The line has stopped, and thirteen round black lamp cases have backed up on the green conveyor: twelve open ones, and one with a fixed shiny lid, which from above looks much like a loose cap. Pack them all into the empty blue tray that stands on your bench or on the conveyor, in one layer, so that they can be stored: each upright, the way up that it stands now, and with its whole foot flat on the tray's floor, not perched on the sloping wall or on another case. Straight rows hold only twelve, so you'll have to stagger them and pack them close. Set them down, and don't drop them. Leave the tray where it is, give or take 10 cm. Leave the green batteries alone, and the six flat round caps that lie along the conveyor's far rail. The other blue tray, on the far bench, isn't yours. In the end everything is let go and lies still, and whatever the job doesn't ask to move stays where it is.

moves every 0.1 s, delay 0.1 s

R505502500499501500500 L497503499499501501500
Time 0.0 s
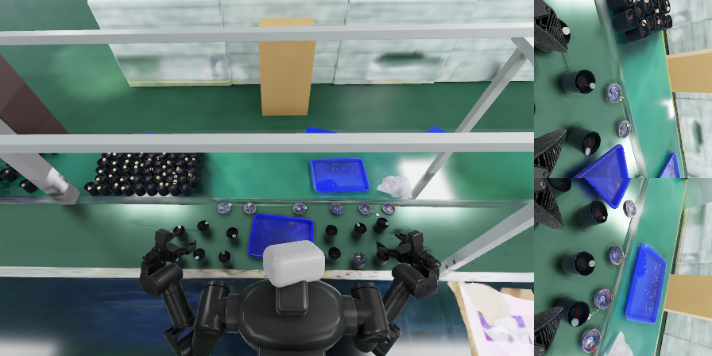C556 R621807373473560575594498535092e584800273 L397808377531559575593499462093e423797268

R509505501498503499500 L494505497498502501500
R528516502493508498500e523493495 L484517491493507503500
R542524504490512497500e534488497 L474526486489510505500
R552534503486514497500 L465535482487512507500
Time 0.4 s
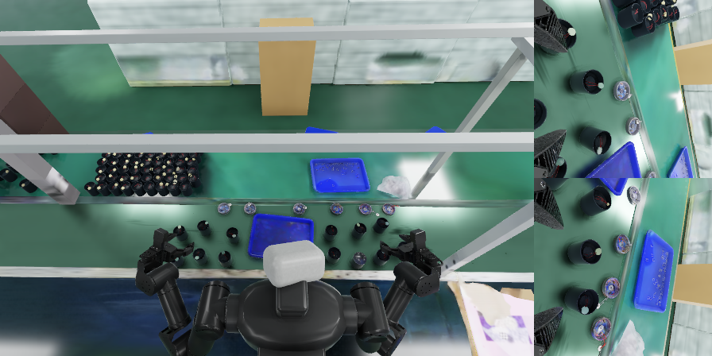C556 R633812374483567573597498524092e590798274 L392814374535566566589499454093e416793267

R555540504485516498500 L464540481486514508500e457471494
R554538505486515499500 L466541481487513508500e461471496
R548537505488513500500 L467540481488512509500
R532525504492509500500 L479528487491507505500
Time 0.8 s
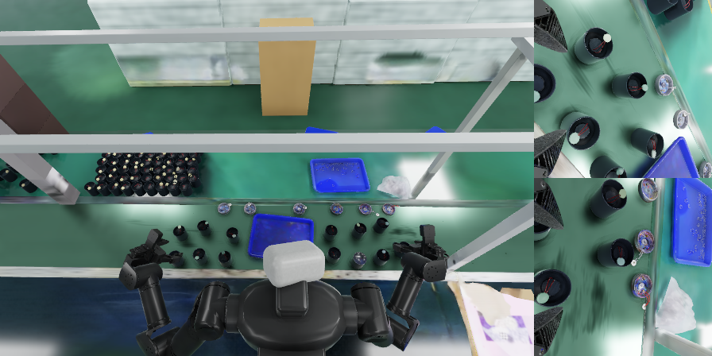C556 R655828374499580559600499503092e600794280 L378830367537580547578501437093e403784266

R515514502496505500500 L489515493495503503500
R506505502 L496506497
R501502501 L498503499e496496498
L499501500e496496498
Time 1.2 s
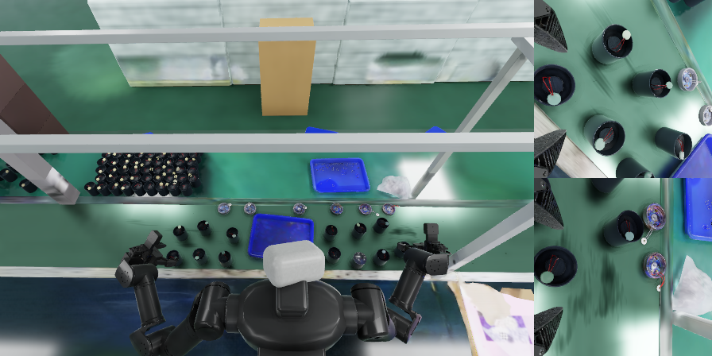C556 R659831375502582557600499498092e602792284 L375833366536583543576500435093e399781267

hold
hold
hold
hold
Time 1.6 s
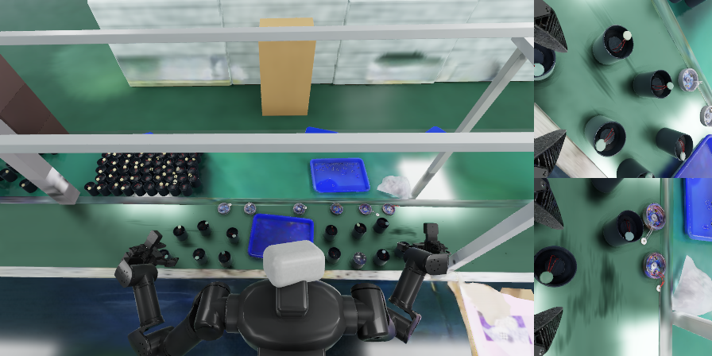C556 R659832375502582557600499498092e602792284 L375833366536583542576500435093e398781267

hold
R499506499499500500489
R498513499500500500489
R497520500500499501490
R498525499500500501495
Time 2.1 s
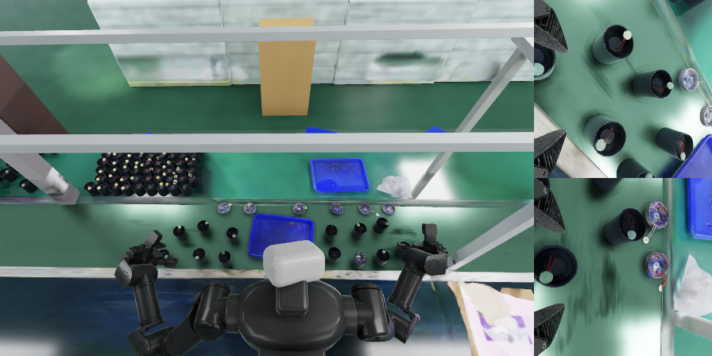C556 R658836375501583556600499499082e601793284 L375833366536583542576500435093e398781267

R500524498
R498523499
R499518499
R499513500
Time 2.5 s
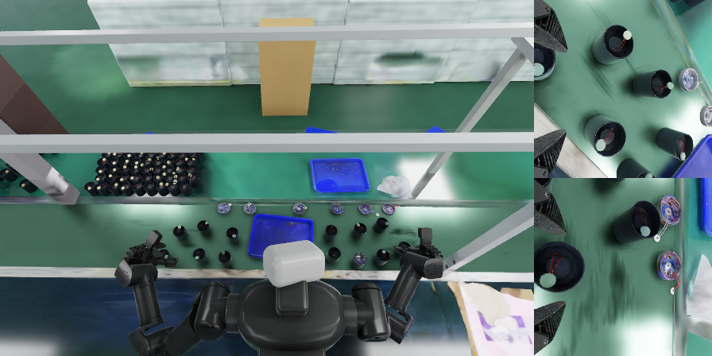C556 R658845375502583556600499498081e598795284 L375833366536583542576500435093e398781267

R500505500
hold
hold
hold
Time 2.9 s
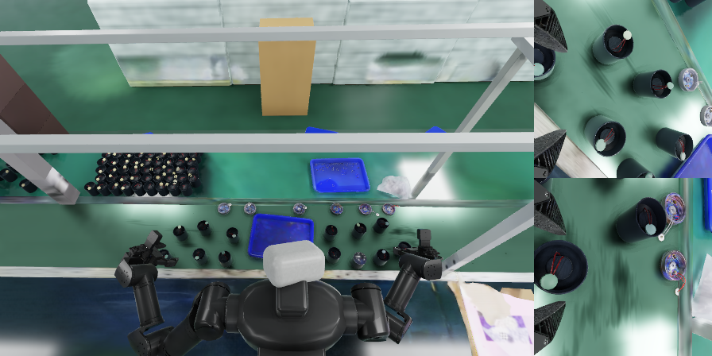C556 R658847375502583556600499498081e597795284 L375833366536583542576500435093e398781267

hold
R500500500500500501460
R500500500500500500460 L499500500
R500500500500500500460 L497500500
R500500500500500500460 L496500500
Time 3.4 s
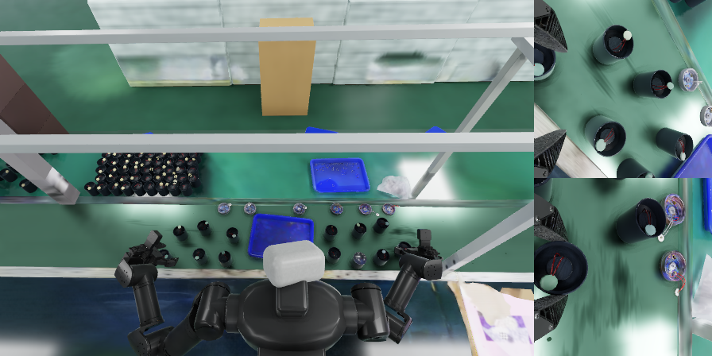C556 R658847375501583556600499498062e597795284 L374834366536583542576500435093e398780267

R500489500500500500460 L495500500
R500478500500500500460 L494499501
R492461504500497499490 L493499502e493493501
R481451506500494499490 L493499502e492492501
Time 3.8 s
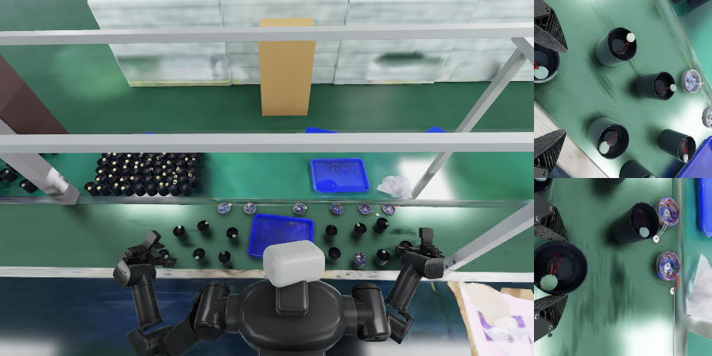C556 R657838374500583556600501499062e600794283 L372833366536583543576500435093e397779267

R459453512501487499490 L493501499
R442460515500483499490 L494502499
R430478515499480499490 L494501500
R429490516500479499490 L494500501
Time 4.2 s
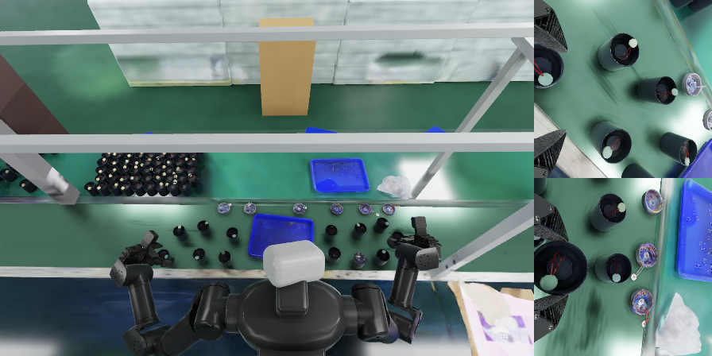C556 R636822381489583555598499520062e604792282 L370834366536583542576500435093e395778268

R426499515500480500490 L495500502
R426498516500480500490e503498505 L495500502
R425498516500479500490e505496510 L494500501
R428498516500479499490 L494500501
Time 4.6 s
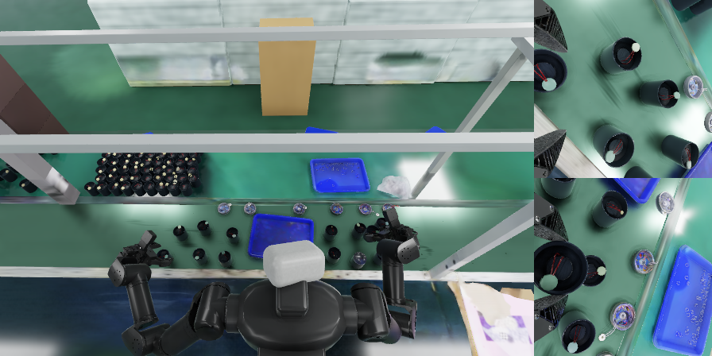C556 R606821387474583550588500547062e603791285 L367834366536583542576500435093e394777269

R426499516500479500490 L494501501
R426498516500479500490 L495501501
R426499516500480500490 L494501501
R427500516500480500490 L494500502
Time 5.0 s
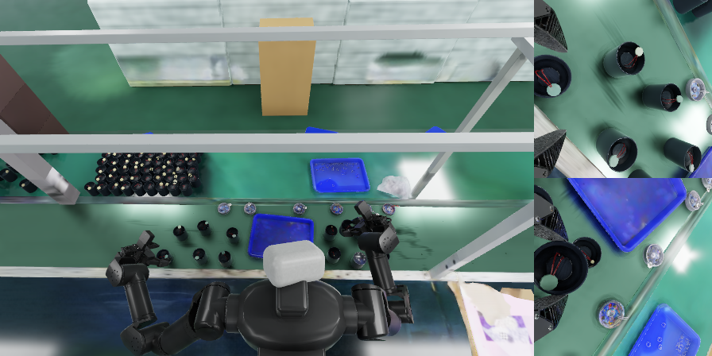C556 R577821394461583540571499571062e602790295 L365835366536583542576500435093e394776270

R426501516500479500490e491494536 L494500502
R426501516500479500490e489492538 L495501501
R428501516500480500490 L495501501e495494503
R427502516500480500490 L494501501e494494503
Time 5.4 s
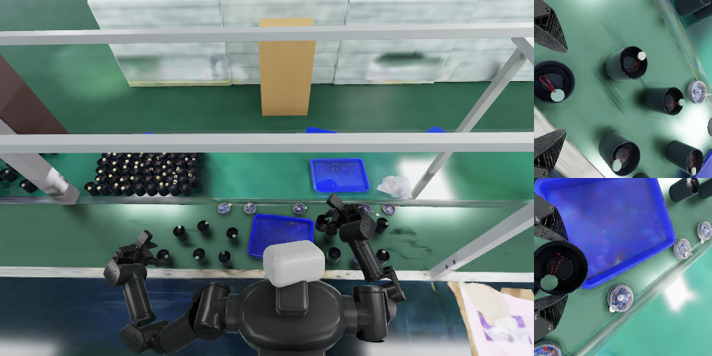C556 R547822401450583527547500588062e596788309 L363835367536583543576500435093e393775272

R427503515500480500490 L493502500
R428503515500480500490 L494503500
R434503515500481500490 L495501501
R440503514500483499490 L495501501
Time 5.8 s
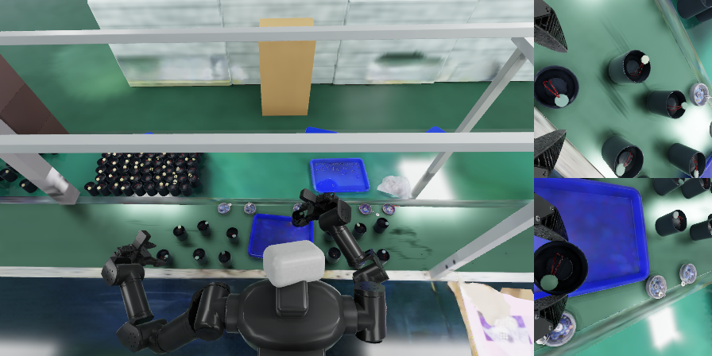C556 R518823407444582511520500598062e584784324 L360836367536583542576500435093e391774273

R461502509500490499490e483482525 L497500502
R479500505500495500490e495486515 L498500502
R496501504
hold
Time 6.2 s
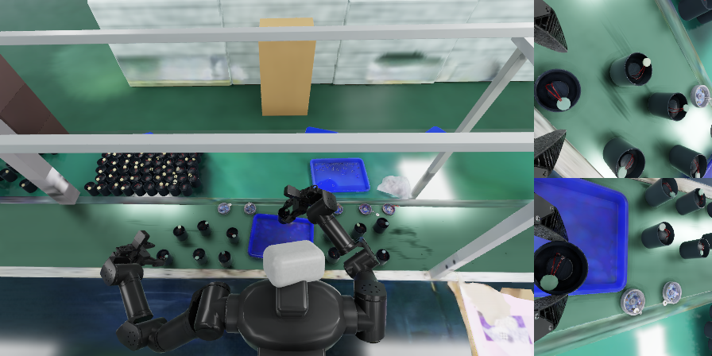C556 R507823410444582506510500599062e578780332 L360837367536583542576500435093e391774273

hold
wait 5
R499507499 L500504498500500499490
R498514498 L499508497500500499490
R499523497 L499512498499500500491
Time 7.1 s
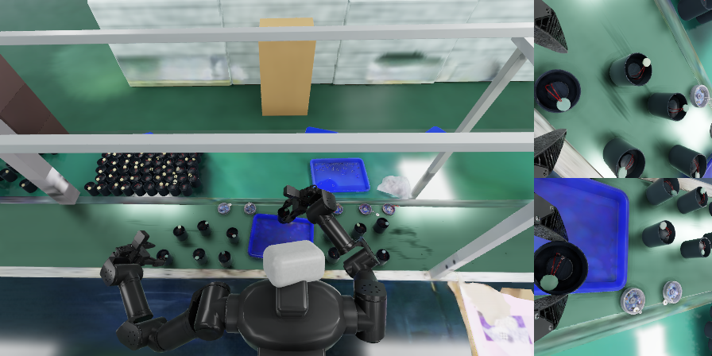C556 R506826411444582506510499600062e578780332 L359838367536583542576500435087e391774274

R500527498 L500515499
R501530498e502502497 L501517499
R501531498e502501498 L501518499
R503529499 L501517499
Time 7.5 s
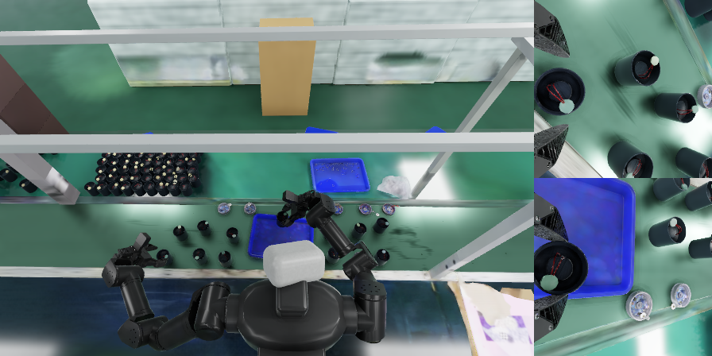C556 R506837410443582506510499600062e577781330 L359844367536583542576500435083e391775275

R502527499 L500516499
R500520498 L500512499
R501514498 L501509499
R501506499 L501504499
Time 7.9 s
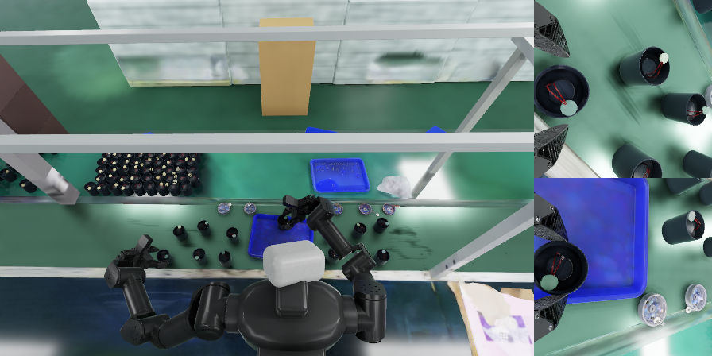C556 R506845410444582506510499600062e577782330 L359848367536583542576500435083e392775277

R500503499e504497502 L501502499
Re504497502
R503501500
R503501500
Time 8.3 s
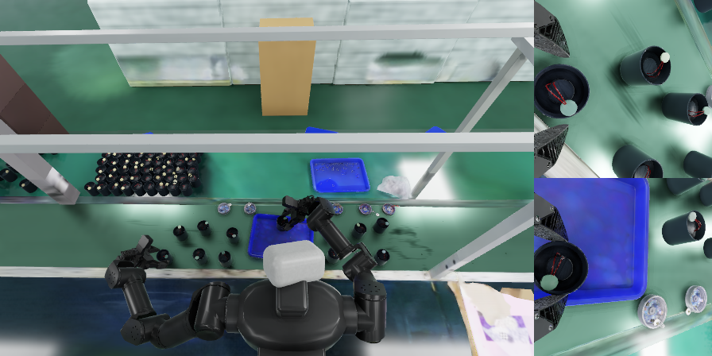C556 R506846410443582506509500600062e577782330 L359848367536583542576499435083e392776277

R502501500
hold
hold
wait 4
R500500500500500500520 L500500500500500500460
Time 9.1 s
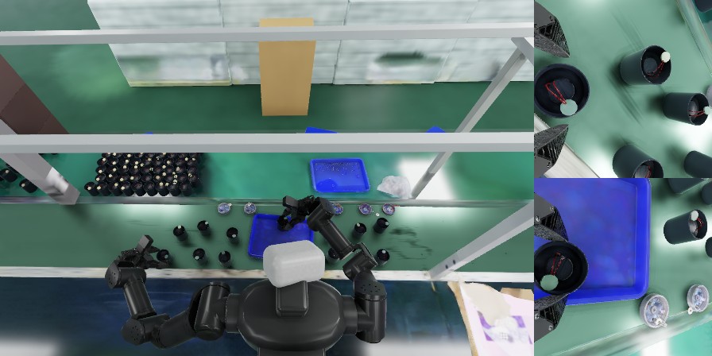C556 R506846410444582506510500600062e577782330 L359849367536583542576499435083e392776277

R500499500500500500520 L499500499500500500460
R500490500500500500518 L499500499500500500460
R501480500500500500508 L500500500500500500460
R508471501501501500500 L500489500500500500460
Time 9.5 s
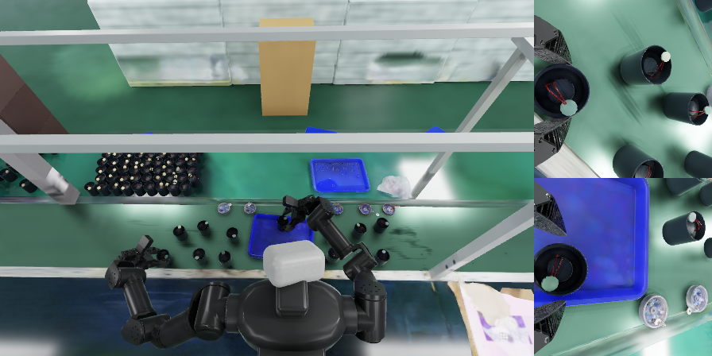C556 R506842409444583505510501600081e579781330 L359849367536583542576499435063e392775276

R515466502501502500500e520492502 L500478500500500500460
R533476503501505500500e528495495 L509461504
R546488502501508499500 L518449506501501500490
R555497500500510499500 L540450510502504500490
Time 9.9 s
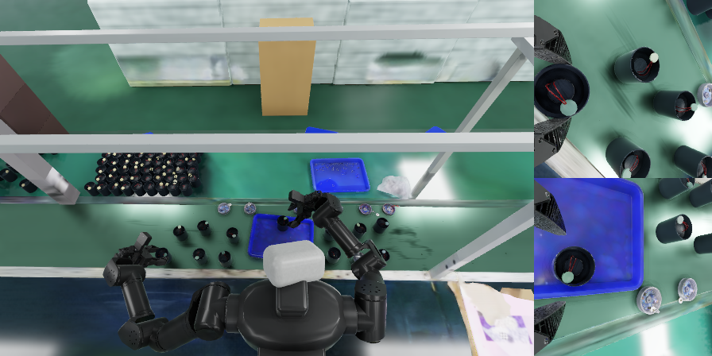C556 R519833410445583510517499599081e588780328 L363835367537584541576498435063e392775273

R554496499500509500500 L557457513502505501490
R556497500500510500500 L569475514501506501490
R556498500500510500500 L572488514501506501490
R557498500500510500500 L575496513500507500490
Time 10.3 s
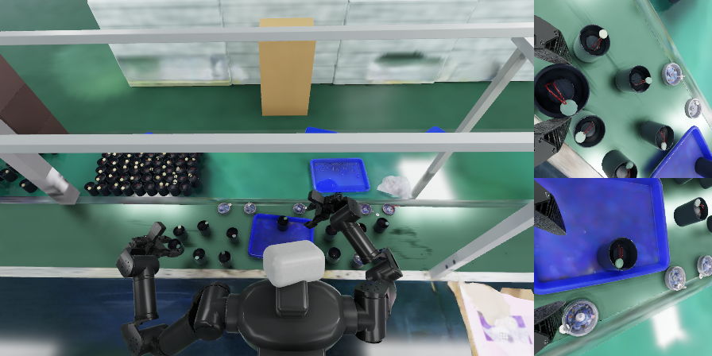C556 R541831409447583517530500595081e600780320 L388824372538584539573499431063e394776269

R557498501500510500500 L575496514501507499490
R557499501500510500500 L574496515501506500490
R557499500501510500500e516501480 L574497514501506500490
R558500500501510500500e513501480 L576497514501507500490
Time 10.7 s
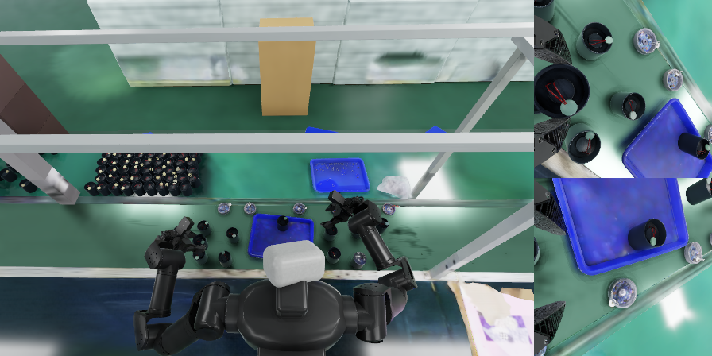C556 R564831409450583525543499590081e609778312 L417823377541584537568499426063e397780274

R557501500500510500500 L575497514500507500490
R558501500499510500500 L575498514500507500490
R558501500500510500500 L575498514501507500490
R558502500500510500500 L576499513501507499490
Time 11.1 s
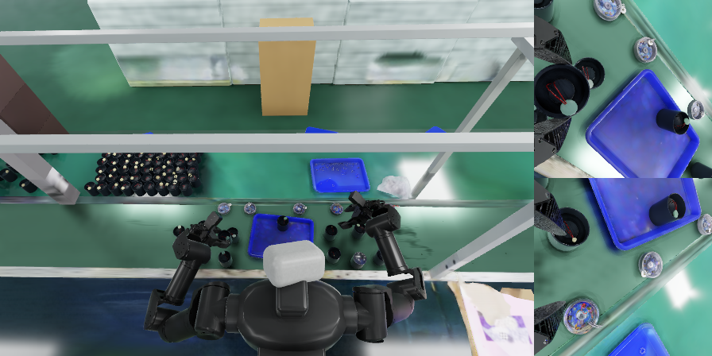C556 R587831409453583531555499583081e615777305 L446823382543584534562499422063e401784288

R558503499500510500500 L576499513501507499490
R558503500500511500500 L576500513501507500490
R559503500500511500500 L576501513500507500490
R558503500500510500500 L575502513500506500490
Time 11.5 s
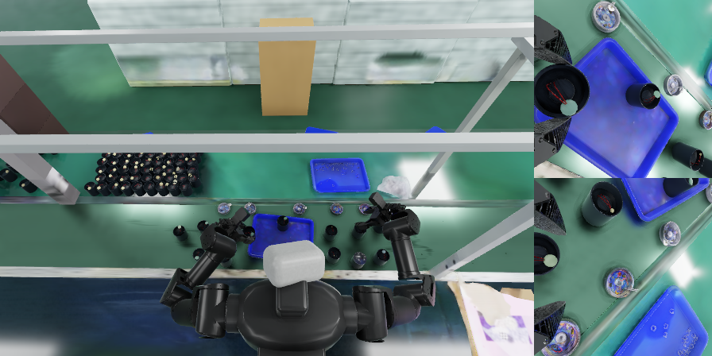C556 R610832408458583538566500575081e619774302 L476824386546583530556499417063e413788305

R559504500500510500500e503496502 L574502514501506500490
R554503500500510500500e501496505 L569503512500506500490
R548503501500509500500 L564504510499505500490
R531502501500505500500 L544503505499503500490
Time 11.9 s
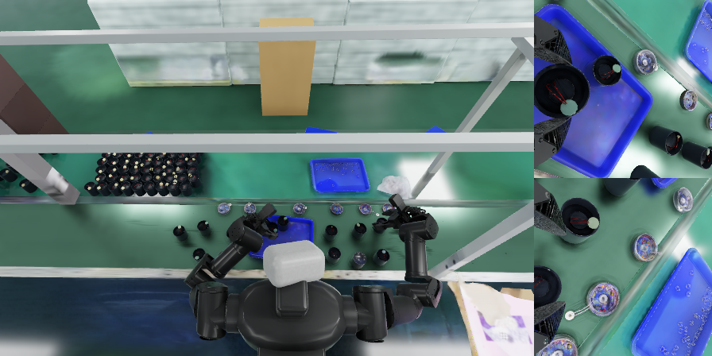C556 R632834408463583542575500566081e620772303 L503825392548583528550500414063e430791317

R519500500500503500500 L524501503500502500490
R507499501 L508501502
R503499500 L502500501
hold
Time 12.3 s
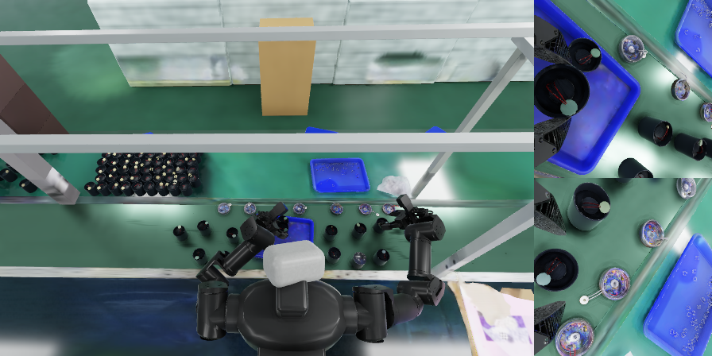C556 R636834408464583543577500564081e621771304 L509826392548583526549499413063e438792319

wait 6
R501504500 L500507500
R502508501 L500514500
R501514500 L501523498
R499516500 L501526499
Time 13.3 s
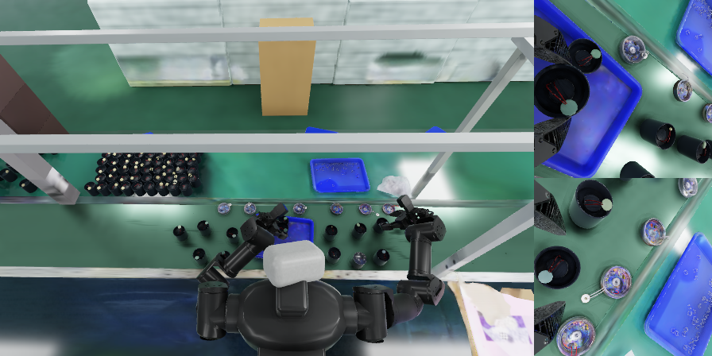C556 R637836408465583544577499564081e620771305 L509830393548583528549501413063e438793317

R499518500 L501530499
R499518500 L500531500
R499517500 L500529499
R499516500 L500526499
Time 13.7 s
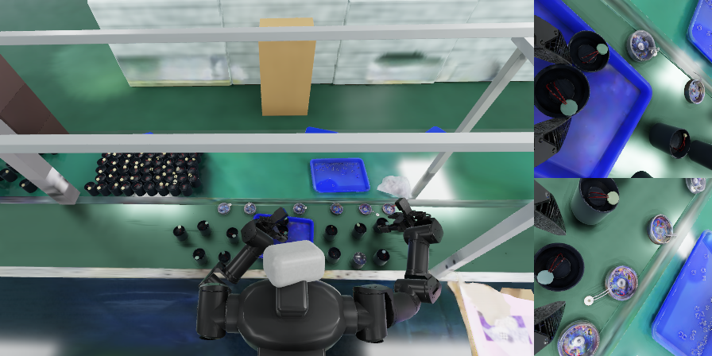C556 R637843408465583544577500564081e619772307 L509842394548583527549501413063e441796311

R499512501 L501519498
R499509500 L501514498
R499504500 L501506499
R499502500 L500502498
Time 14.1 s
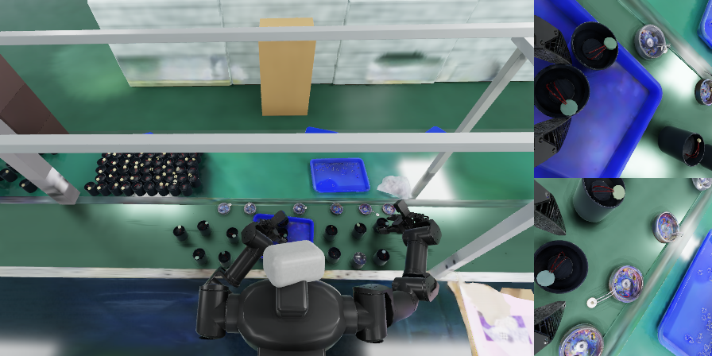C556 R637846408464583544577500564081e618772308 L509848394548584527549500413063e442798308

hold
hold
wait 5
R500500500500501500460 L501500500500500499514
R500500500500501500460 L501500500500500500505
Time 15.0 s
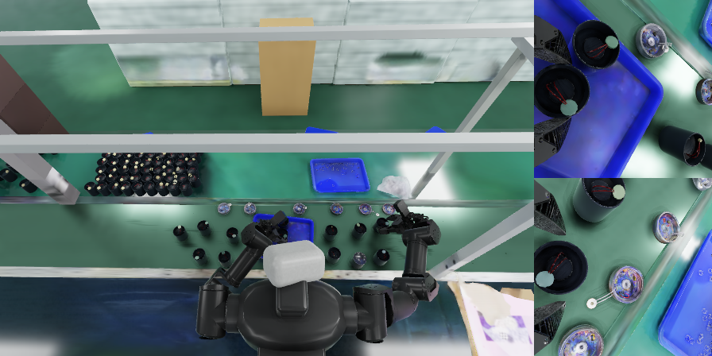C556 R637846408465583544578500563075e618773308 L509848393549583527549500413063e442798308

R499500500500500500460 L500490500
R500500500500500500460 L500480500
R500489500500500500460 L496471503
R500478500500500500460 L492468502
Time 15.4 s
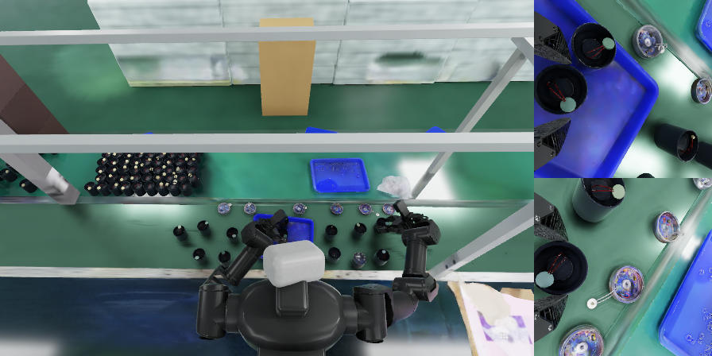C556 R637846407465583543578500563063e618772307 L509841392549584526549499413068e440796310

R491460501501498500490 L482477503501502500500
R480449500501497500490 L475489502501503500500
R456451500501493499490 L468496502
R437458499501490499490 L468497501500501500500
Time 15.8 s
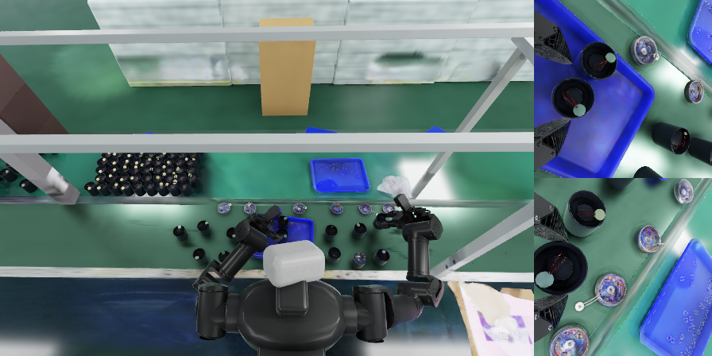C556 R628828408463583542575500566063e620772303 L500834393549583525546499411068e432794312

R424476497501488500490 L467498501500502500500
R422490496501487500490 L466499501500502501500
R420498494500487500490e482517505 L467499500500502501500
R421497495500488500490e479517510 L468499500
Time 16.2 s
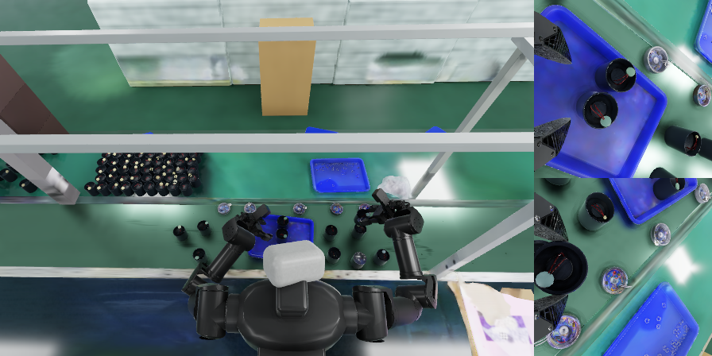C556 R598822406457583535563500578063e617776303 L488833393550583523543499410068e423792309

R419496497501488501490 L467500501500501500500
R421496497501488500490 L467500501500502500500
R421498496500488500490 L465502501
R420498496500488500490 L465503500500501501500
